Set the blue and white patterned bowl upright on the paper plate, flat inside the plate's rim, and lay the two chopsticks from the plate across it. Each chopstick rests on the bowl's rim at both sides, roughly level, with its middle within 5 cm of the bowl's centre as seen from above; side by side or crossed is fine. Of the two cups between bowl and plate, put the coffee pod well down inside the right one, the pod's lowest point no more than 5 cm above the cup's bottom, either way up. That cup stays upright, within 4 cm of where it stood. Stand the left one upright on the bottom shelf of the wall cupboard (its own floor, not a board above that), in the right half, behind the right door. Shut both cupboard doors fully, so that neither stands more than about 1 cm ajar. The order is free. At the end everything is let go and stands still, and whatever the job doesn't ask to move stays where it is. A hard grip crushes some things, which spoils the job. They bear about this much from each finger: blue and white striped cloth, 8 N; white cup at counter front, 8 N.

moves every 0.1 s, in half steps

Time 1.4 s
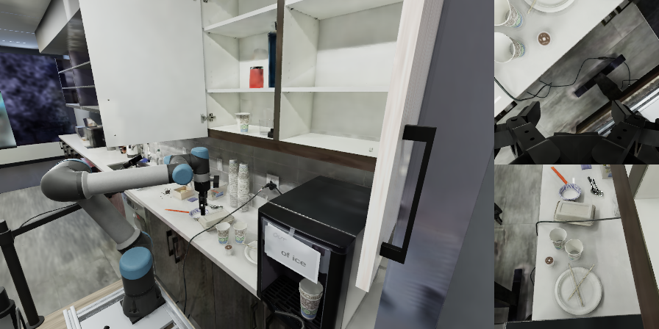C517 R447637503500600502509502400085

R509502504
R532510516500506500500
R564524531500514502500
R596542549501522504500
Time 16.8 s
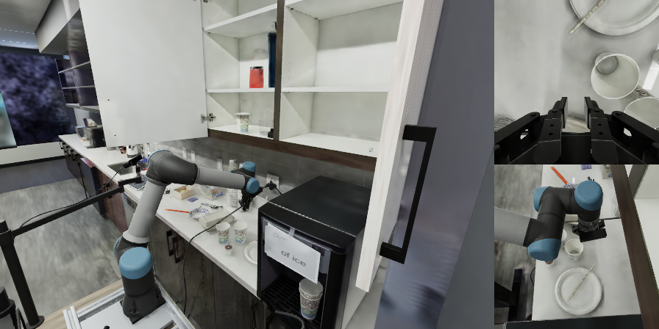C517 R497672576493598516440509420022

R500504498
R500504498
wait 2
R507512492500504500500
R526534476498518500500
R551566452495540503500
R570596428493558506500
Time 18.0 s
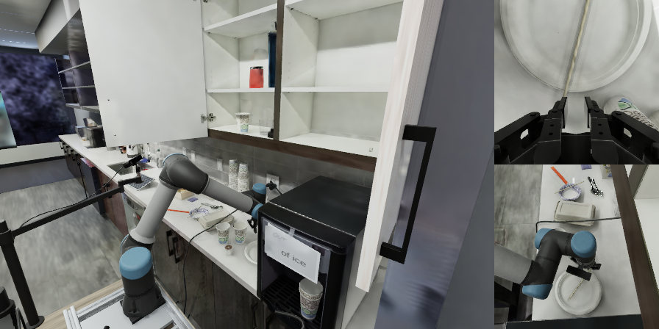C517 R516700553498599513405502470022

R537586416495554505500
R523556444497536503500
R509528474498516502500
R503510493
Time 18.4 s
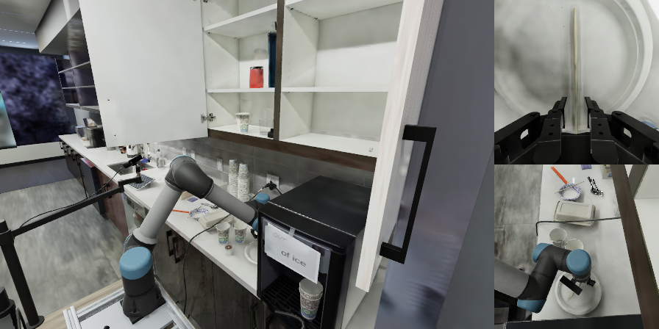C517 R520709544499599511400500490022

R498506498
R500504500
hold
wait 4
R500512502
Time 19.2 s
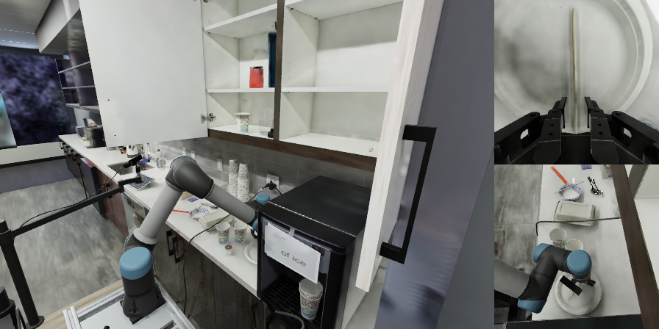C517 R520710543499599511400500490022

R501524504
R499532504
R499532504
R497524505
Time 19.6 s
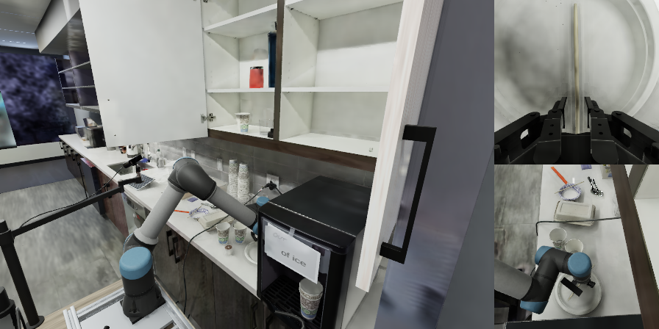C517 R521715544499599511400500491022

R497516505
R495508505
R495506505
R495506505
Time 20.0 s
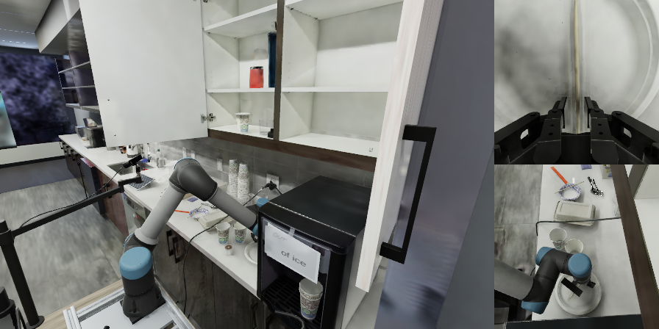C517 R521716544499599511400500491022

R497504503500498500478
R497502503500498500478
R497500503500498500479
R497500503500500500493
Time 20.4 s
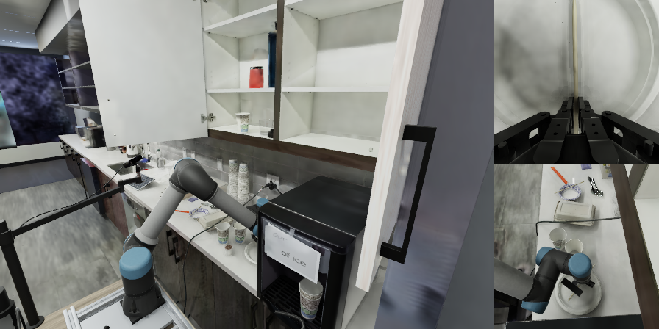C517 R521717544499599511400500490005

R497500503500500500495
R496500501500500500495
R496488501500500500495
R498476500
R498466500
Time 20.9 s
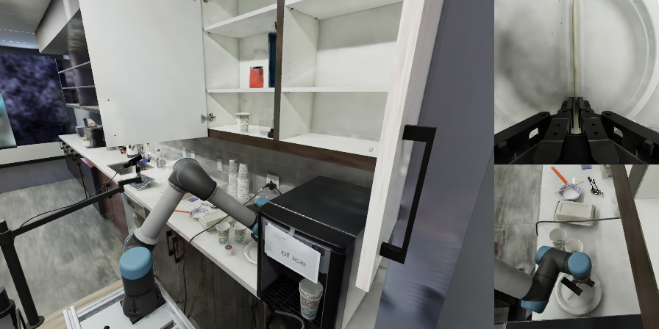C517 R520715544498599511400499490005

R500464502
R502462502
R503460503
R504462501
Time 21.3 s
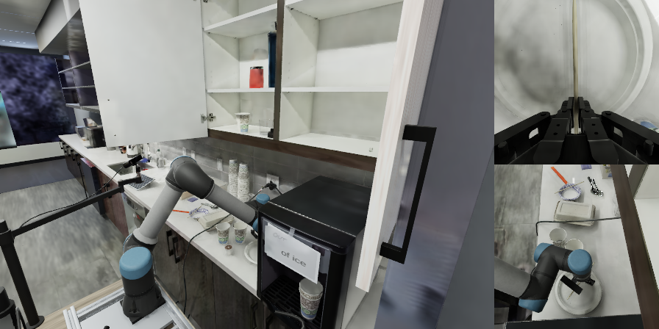C517 R520709544498599511400499490005

R504474501
R504484501
R504490501
R504490501
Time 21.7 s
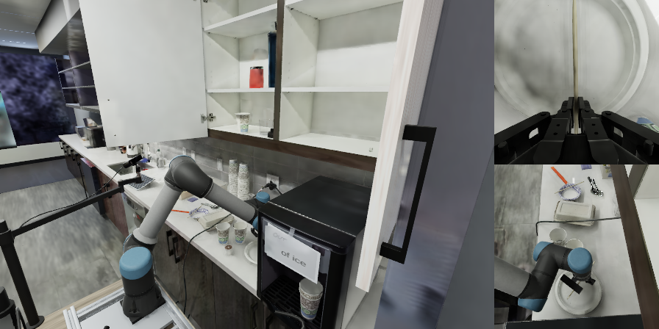C517 R520707544498599511400499490005

R504494501
R502496500
hold
hold
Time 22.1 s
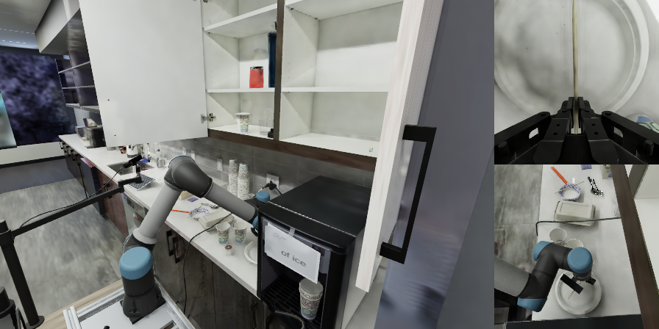C517 R520707545499599511400500490005

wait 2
R495492513
R478466552
R451430605498504500495
R414390652496508501495
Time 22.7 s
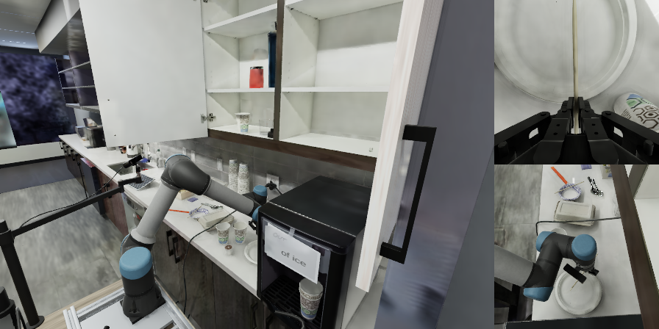C517 R515699556498599510400499492005

R377360680496510501495
R339336692496510501495
R309324685498510498495
R369386614498506498495
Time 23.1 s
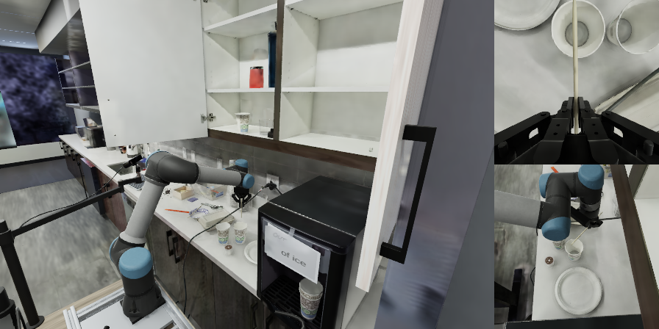C517 R486670589499600508400499498005

R361388594500506498495
R341380588498506500495
R296350597498508500495
R334382565498506500495
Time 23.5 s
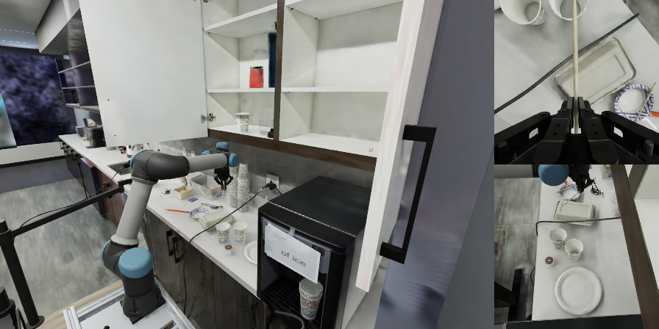C517 R457648605499600507400499503005

R393426533500504498495
R452466514
R487490505
R498498502
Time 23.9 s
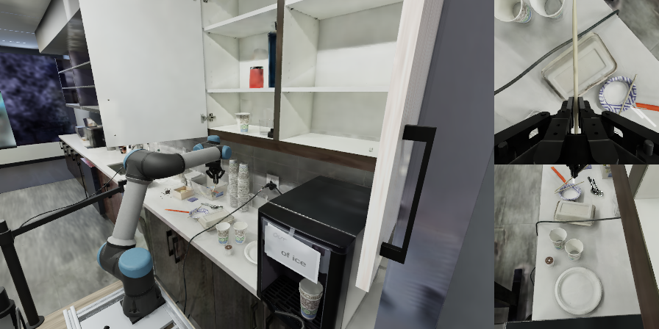C517 R448641607500600507400500504005

hold
hold
R490524521500504500495
R466588571496510501495
R429674628494518501495
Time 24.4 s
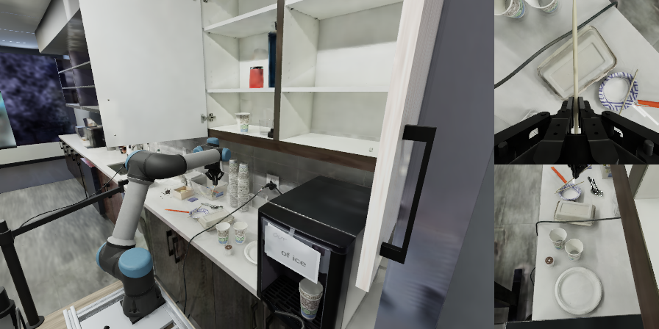C517 R444650615500600506400499508005

R390746661490524502495
R417676606494518501495
R405682590492518502495
R400680575494516499495
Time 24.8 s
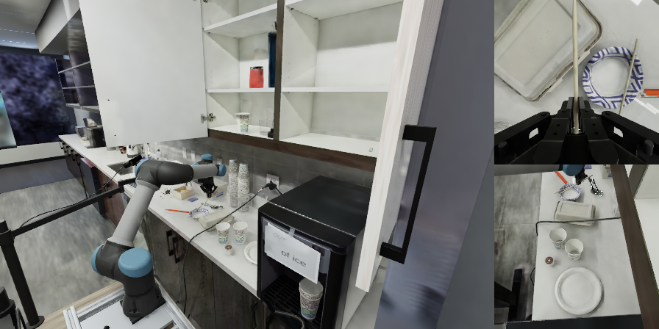C517 R427685636500600502402499520005

R395686574494516499495
R449590529498506498495
R487526507
R498506500
